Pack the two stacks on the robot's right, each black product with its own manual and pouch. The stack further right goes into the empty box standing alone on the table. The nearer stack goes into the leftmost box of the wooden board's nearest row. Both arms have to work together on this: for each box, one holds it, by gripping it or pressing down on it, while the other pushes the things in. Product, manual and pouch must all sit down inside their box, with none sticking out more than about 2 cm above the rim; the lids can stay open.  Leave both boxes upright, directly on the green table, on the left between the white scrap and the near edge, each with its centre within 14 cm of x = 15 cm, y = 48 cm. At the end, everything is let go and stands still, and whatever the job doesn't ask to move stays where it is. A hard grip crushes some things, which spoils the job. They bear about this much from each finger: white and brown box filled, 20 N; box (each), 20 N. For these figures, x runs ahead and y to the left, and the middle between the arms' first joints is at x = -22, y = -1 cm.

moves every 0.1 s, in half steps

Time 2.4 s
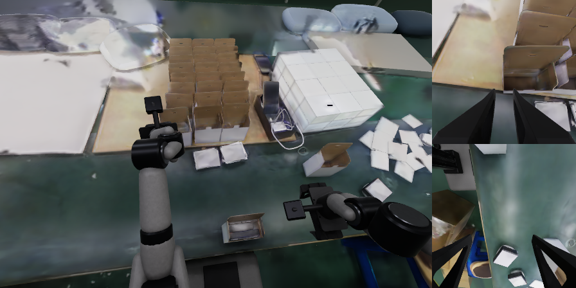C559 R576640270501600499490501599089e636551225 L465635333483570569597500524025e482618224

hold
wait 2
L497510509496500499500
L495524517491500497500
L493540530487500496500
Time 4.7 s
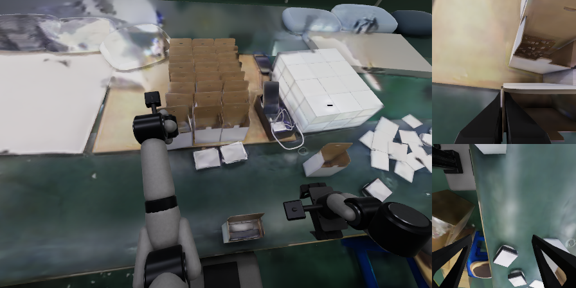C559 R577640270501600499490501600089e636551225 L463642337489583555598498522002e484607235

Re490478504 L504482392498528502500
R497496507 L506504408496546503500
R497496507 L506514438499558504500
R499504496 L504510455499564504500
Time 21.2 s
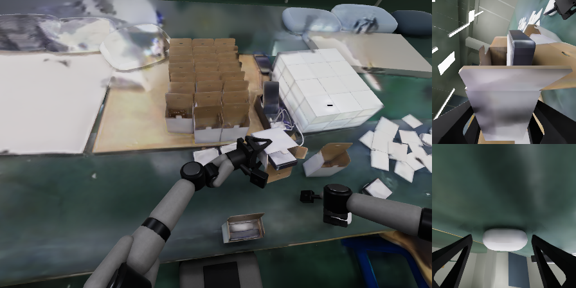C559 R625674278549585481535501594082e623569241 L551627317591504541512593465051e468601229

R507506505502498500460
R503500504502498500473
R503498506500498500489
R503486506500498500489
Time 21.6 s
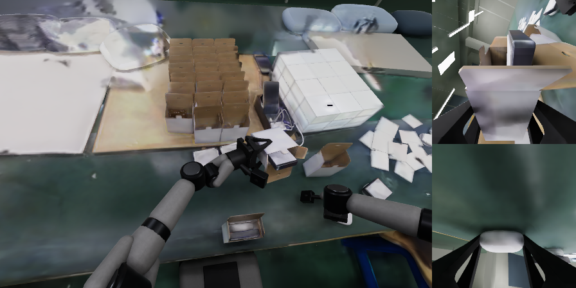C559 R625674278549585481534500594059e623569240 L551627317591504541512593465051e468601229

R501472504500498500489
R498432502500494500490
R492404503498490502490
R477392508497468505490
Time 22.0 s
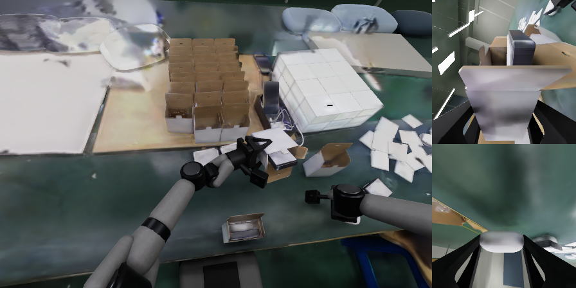C559 R624665277550585482530503595059e624561239 L551627317591504541512593465051e468601229

R463398510495446507490
R448412505491436510490
R450418506493436509490
R451420508493436509490
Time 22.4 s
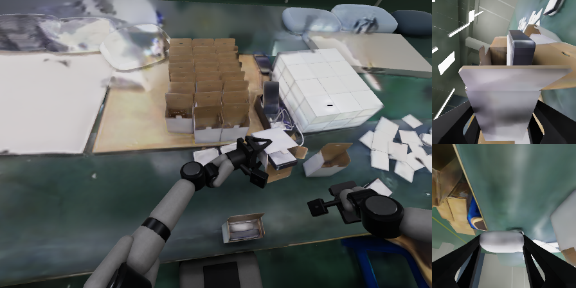C559 R615648277548588499487508599059e626541231 L551627317591504541512593465051e468601229

R452422504493436509490
R450426506493436509490
R448428505493436507490
R444436508493436507490
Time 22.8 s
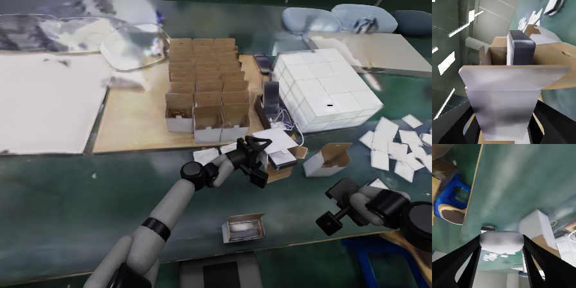C559 R603634278537592514442511581059e627529218 L551627317591504541512593465051e468601229

R442440506491436508490
R439446511491436508490
R430448518495434509490
R426454521495434509490
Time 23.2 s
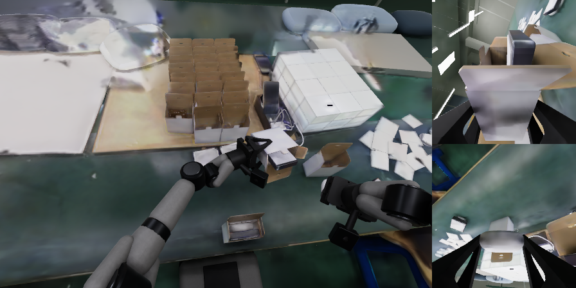C559 R589624278522595521411511544059e627524212 L551627317591504541512593465051e468601229

R428460518493434509490
R426462519493434509490
R426462517491434508490
R434468515493440505490
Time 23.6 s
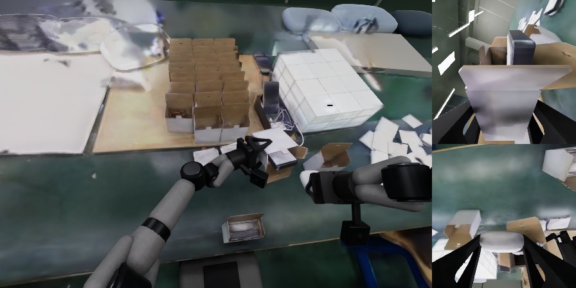C559 R572615282502598522400504493059e623521218 L551627317591504541512593465051e468601229

R439474512495448505490
R460488505494464503490
R476494502494478503490
R492498501498490500490
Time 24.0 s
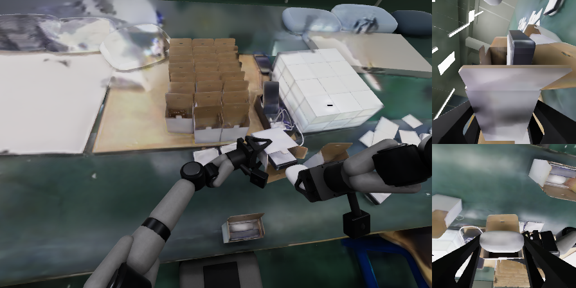C559 R564612283494598518404500471059e619521224 L551627317591504541512593465051e468601229

hold
hold
hold
R500506512
R496512523
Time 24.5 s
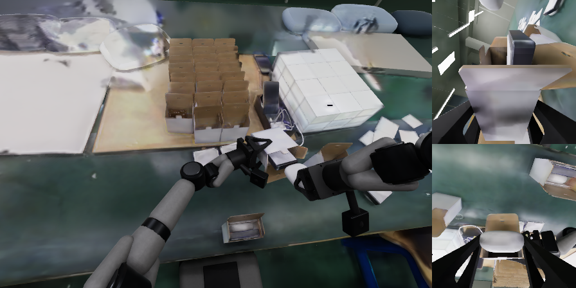C559 R564612285495598519405501470059e618522225 L551627317591504541512593465051e468601229

R489518541500498498490
R483524552
R481524554
R481526546
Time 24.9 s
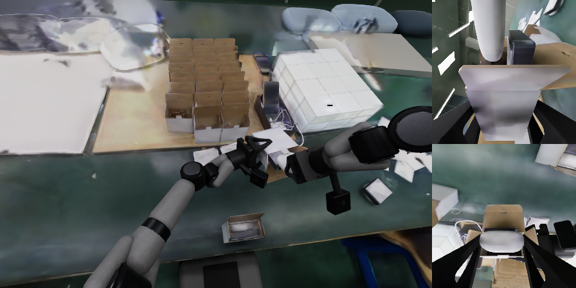C559 R561616296496598519405502470059e614526234 L551627317591504541512593465051e468601229

R481524546
R482524548
R484520537
R487516529
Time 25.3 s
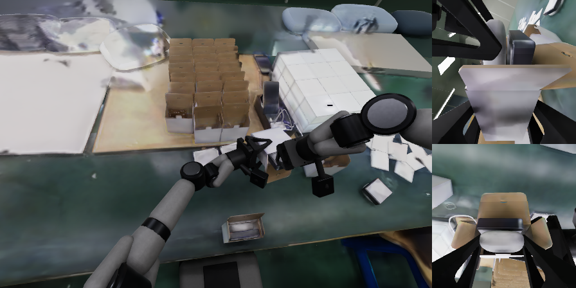C559 R558620305496598519405502469059e609531241 L551627317591504541512593465051e468601229

R492508514498498498514
R497502505500498498511
R502496489500498500508
R507492483
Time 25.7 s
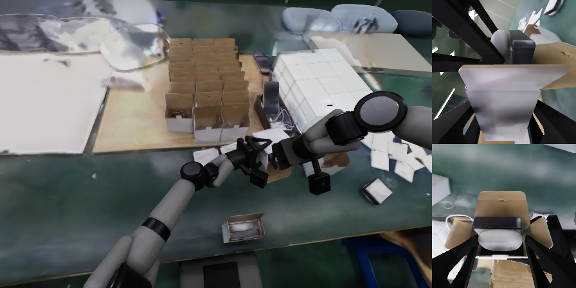C559 R557621304496598518405502468069e608531242 L551627317591504541512593465051e468601229

R513486467504500501500
R519480458506502501500
R519480466506502501500
R513484482506504501500
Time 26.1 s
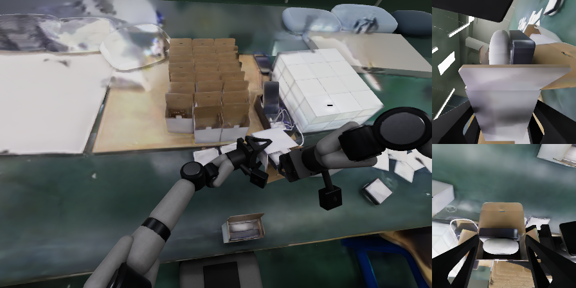C559 R560619297495598520406502467069e613528236 L551627317591504541512593465051e468601229

R505490493504502501466
R504496497502502500466
R504506501502502500480
R504516499
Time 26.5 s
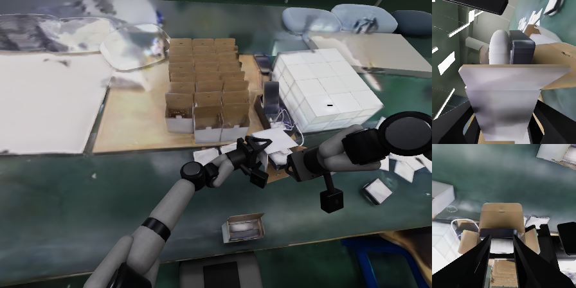C559 R560619296494597522405502468033e614527235 L551627317591504541512593465051e468601229

R502528502502500502500
R501536508
R495530517
R490518526
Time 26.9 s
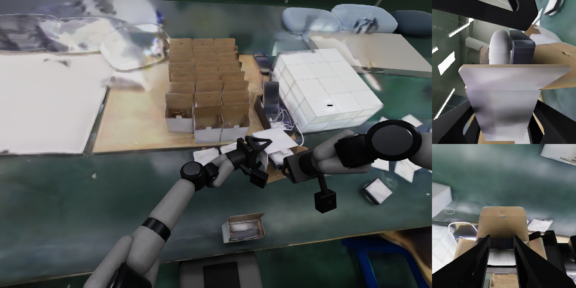C559 R560625298494597522405502468034e614530237 L551627317591504541512593465051e468601229

R491510528
R490506522
R496506511
R499504504
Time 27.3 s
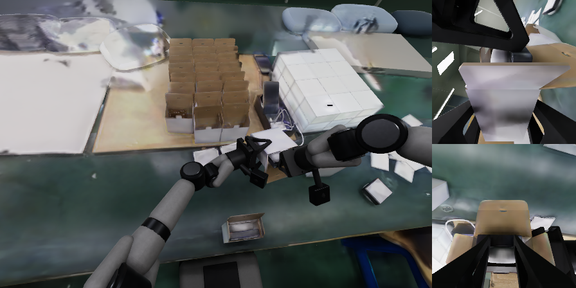C559 R559626302494597522405501468034e612532240 L551628317591505541511593465051e468601229

R499500504
hold
hold
R501494492502500500500
R505488481504500499500
